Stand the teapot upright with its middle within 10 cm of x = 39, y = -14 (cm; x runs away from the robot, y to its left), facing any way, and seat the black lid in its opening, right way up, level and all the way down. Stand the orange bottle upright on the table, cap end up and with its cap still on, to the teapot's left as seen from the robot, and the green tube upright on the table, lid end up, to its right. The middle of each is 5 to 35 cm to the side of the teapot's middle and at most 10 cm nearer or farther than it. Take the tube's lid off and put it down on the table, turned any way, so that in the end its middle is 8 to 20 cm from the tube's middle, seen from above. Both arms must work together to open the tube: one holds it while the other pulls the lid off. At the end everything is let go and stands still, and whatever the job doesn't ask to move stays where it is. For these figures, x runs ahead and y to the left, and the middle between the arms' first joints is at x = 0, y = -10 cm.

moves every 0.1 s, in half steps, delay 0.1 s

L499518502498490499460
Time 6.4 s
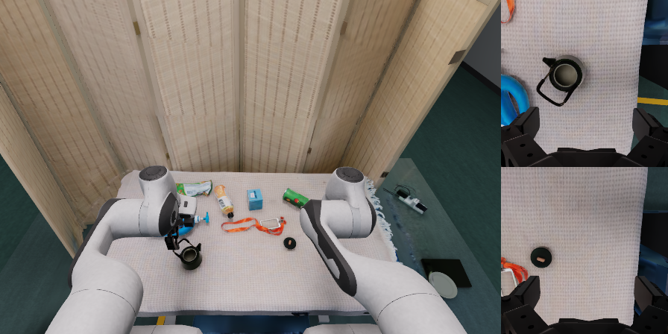C547 R566705357501600500501500400085e567621238 L440705356501600499502499400085e442621238

L498536506496478499460
L498578512493458496460
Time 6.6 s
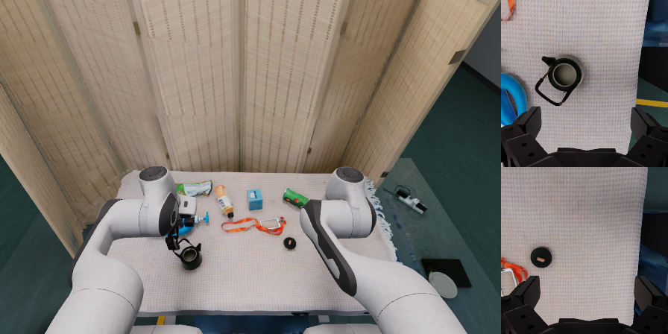C547 R566705357501600500501500400085e567621238 L440707356501600498508498400077e442620239

L498602518491444495464
L497626522489432494473
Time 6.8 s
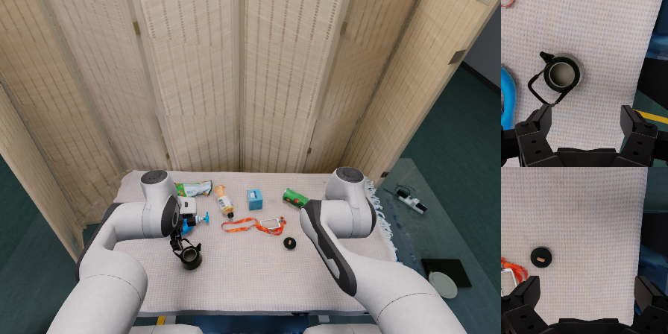C547 R566705357501600500501500400085e567621238 L439719357504600494531493405055e444617248

L496632524487426494482
L497624522489430494491
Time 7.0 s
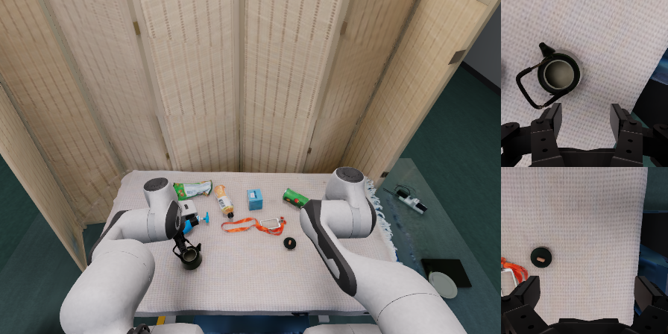C547 R566705357501600500501500400085e567621238 L439729359507599492549490414041e444615256

L498610520491438495500
L501574517492456498500
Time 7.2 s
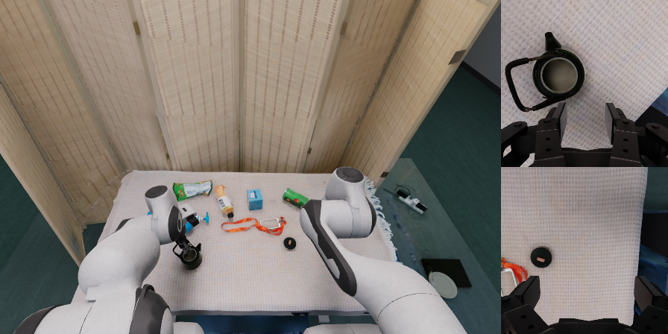C547 R566705357501600500501500400085e567621238 L438742361512599490569485429036e443613268

L501552511494470498500
L499520508498486499500
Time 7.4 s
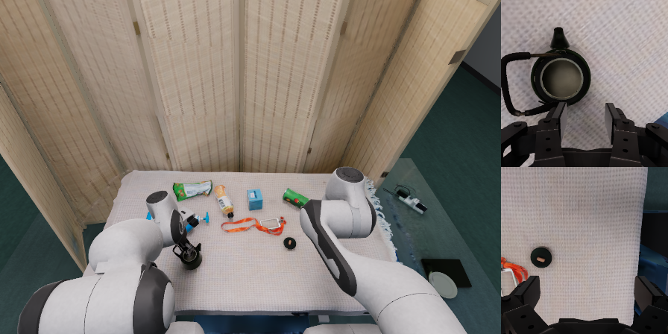C547 R566705357501600500501500400085e567621238 L438749362514598489578482441036e442613277

L499506502
hold
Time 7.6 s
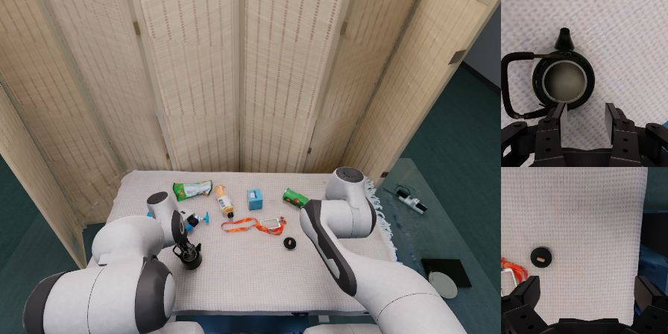C547 R566705357501600500501500400085e567621238 L438751363514598489581482444036e442613279

hold
hold
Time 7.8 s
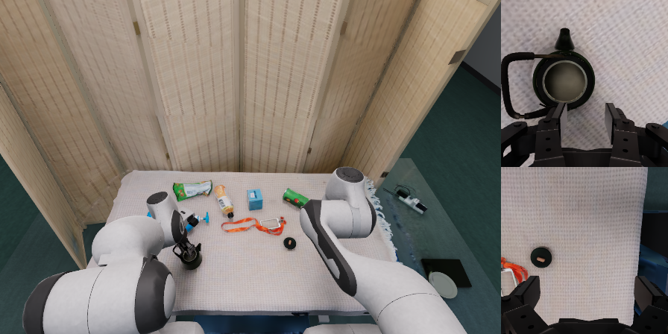C547 R566705357501600500501500400085e567621238 L438751363514598490581482443036e442613279

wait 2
L508514502500498500500
L515530507500496500500
L522564509500494500500
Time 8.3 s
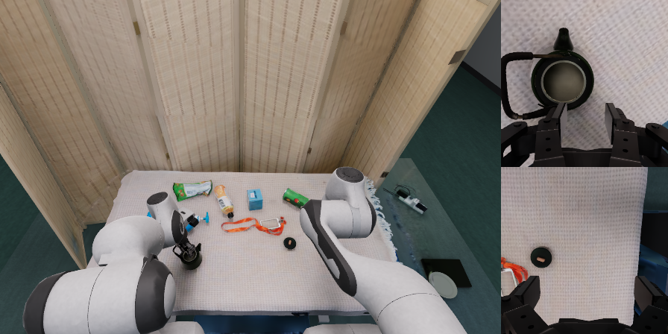C547 R566705357501600500501500400085e567621238 L439752363515598489581482444036e442614281

L527586509
L520582504500496500500
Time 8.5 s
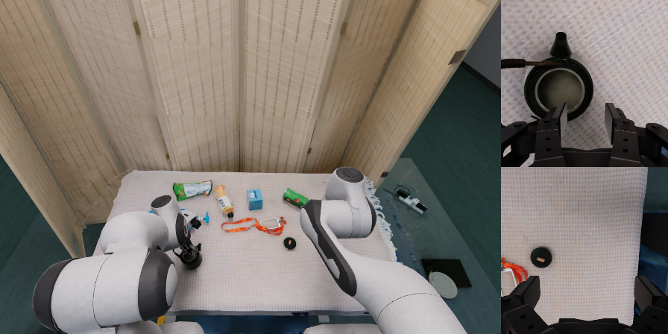C547 R566705357501600500501500400085e567621238 L441759363515598489582482446036e442615287

L514564502
L506538502
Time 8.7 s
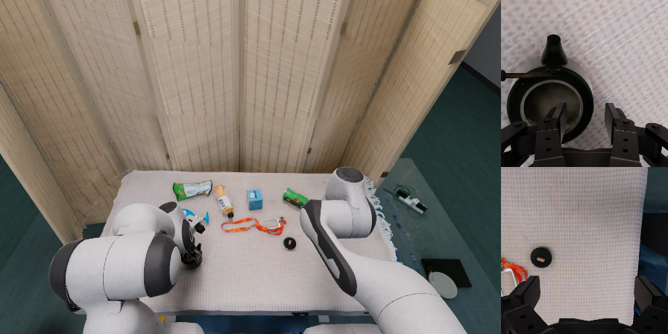C547 R566705357501600500501500400085e567621238 L443767363515598489583482447036e441616296

L506530500
L504516501
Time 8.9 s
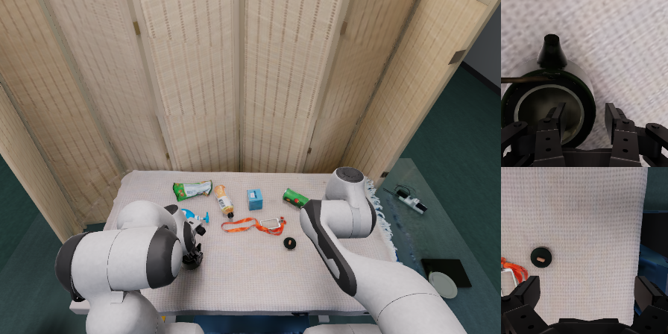C547 R566705357501600500501500400085e567621238 L444771363515598490583482447036e441618299

L501506503
hold
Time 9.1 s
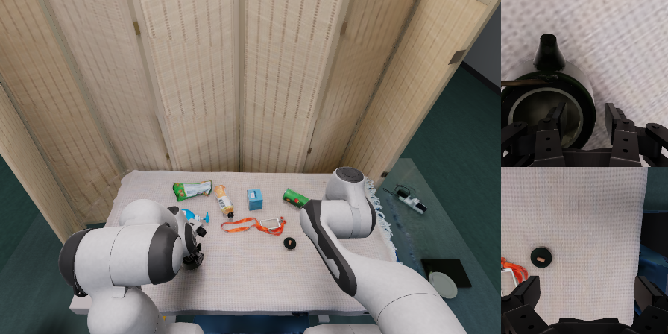C547 R566705357501600500501500400085e567621238 L444772363515598490583482447036e441618301

hold
hold
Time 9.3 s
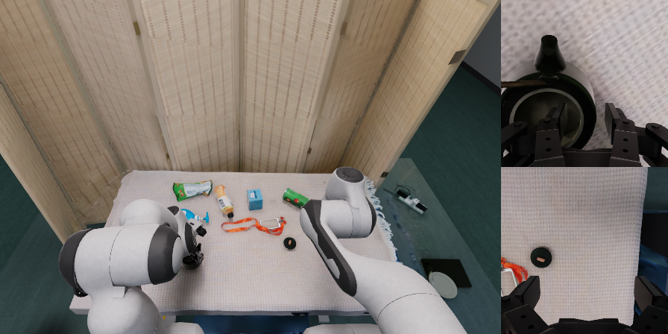C547 R566705357501600500501500400085e567621238 L444772363515598490583482447036e441618301

R508508515501504503500 L499500502500500500463
R516514530501510503500 L499500502500500500463
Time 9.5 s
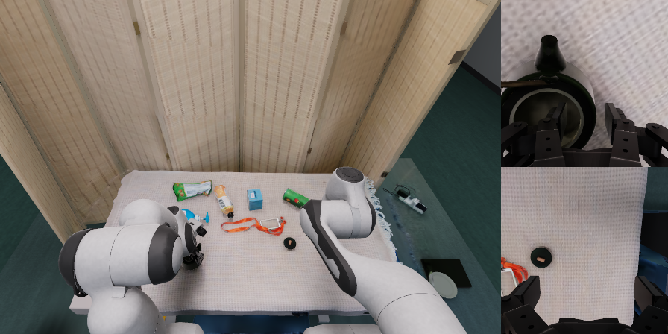C547 R567705357501600500501500400085e567621239 L444772363515598490583482447035e441618301

R533532567502518507500 L499500502500500500466
R542542591501524509500 L500500500500502500476
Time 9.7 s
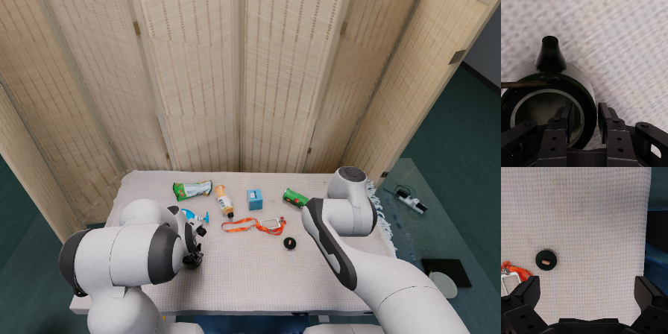C547 R569707361499600501496501400085e567619243 L444772363515598490583482447020e441618301

R552552611503528511500 L506484500500500500484
R553552616505530512500 L512466502500500500485
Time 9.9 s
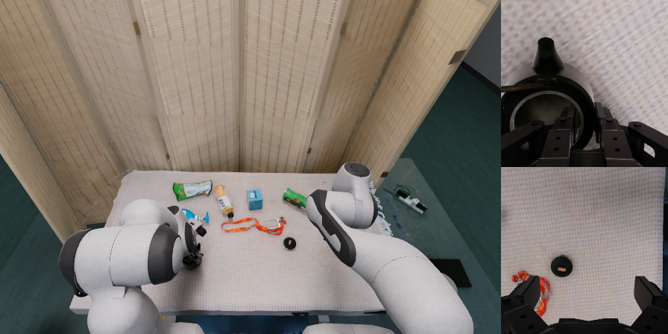C547 R575713373495600502483501401085e568615258 L444772363515598490583482447015e441618300

R553550618505532510500 L546442502500500500485
R553550616505532510500 L573432502
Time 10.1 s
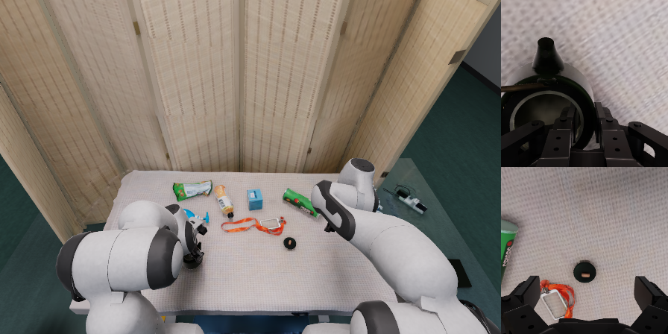C547 R580717383492600504475502403085e568614269 L446768363516598490583481447015e442617297

R553552618505532512500 L615456503
R554552618505532512500 L630484506
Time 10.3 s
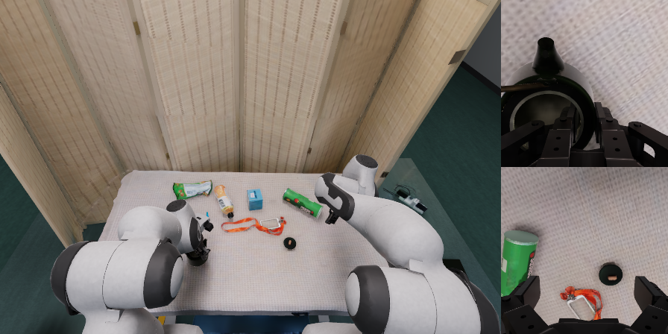C547 R587724397488599508460503408085e570614285 L458760364515598490582482446015e445615291

R556552619503530511500 L640502509
R554552620505530512500 L636502514
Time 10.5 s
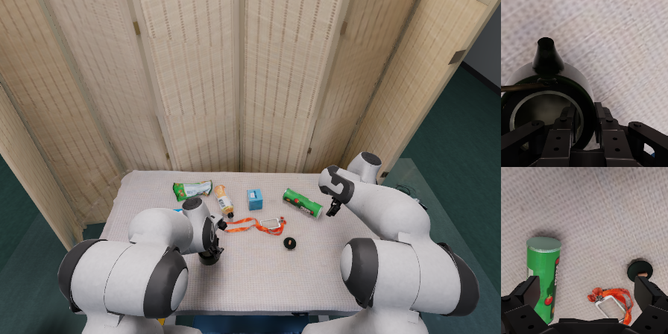C547 R591728406486599510452502412085e572616295 L469761364515598489582481446015e447615291

R549548610505528512500 L634496514
R547544597503526509500 L635498512
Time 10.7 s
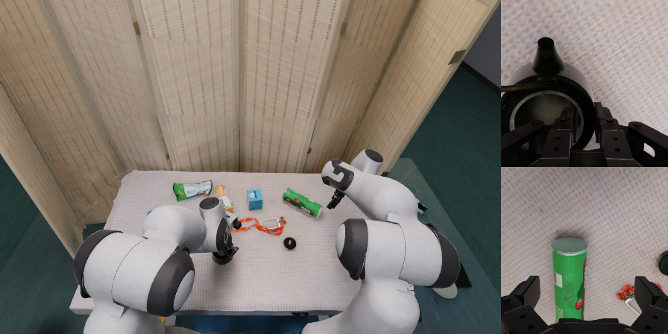C547 R597734418483598513443501418085e574621308 L484761365515598489582481446015e450616294

R532528569502520507500 L627512511
R521518551503514505500 L618526513
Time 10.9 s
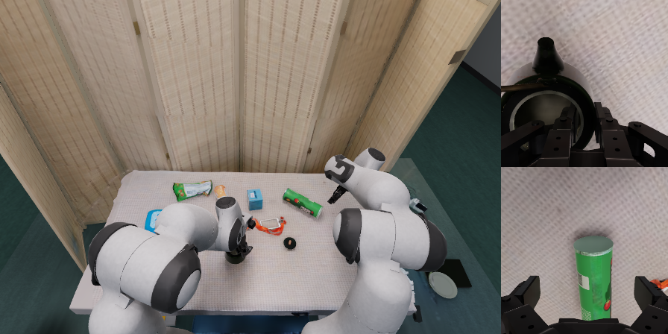C547 R601738427482597516435500424085e576625316 L498761365516598489582481446015e453618298

R508506521501506503500 L574544511
R502502507 L544552508
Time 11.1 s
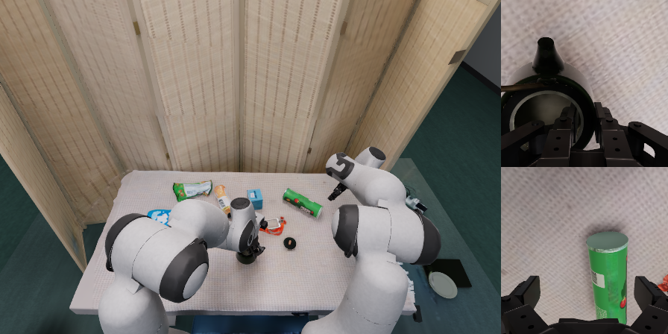C547 R603740431481597517432500426085e577628320 L509765366515598489582481446015e456621304

L509538505
L503522505
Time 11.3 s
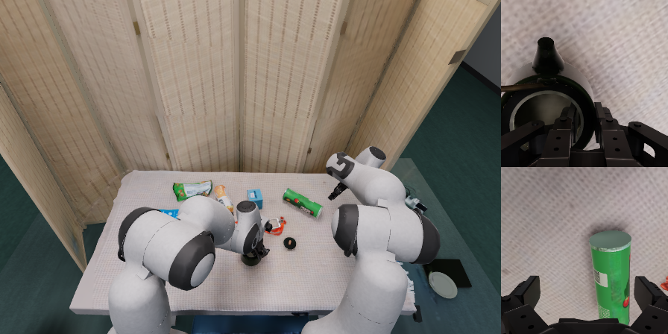C547 R603740431481597518432500426085e577628320 L512770366515598489582481447015e458624309

L503504505
L501498503
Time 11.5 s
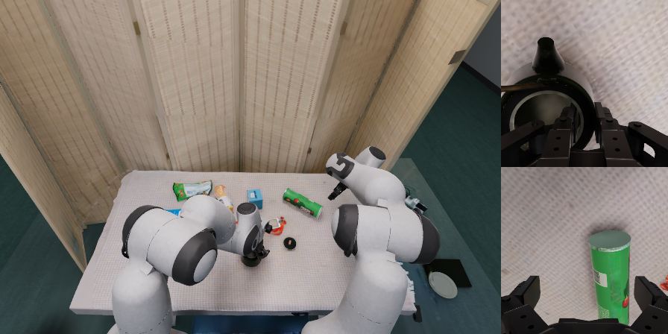C547 R603740431481597518432500426085e577628320 L512772367515598489582481447015e458625311

hold
hold
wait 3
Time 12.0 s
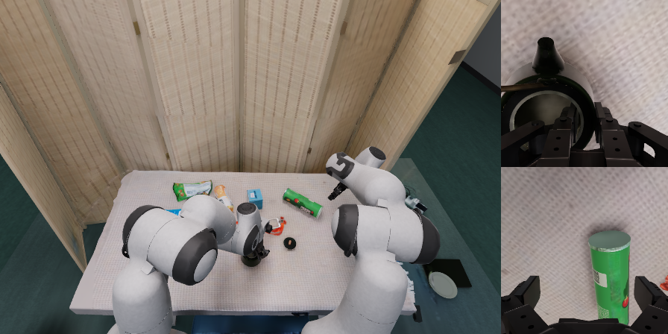C547 R603740431481597518432500426085e577628320 L512772367515598489583481447015e459625311

hold
hold
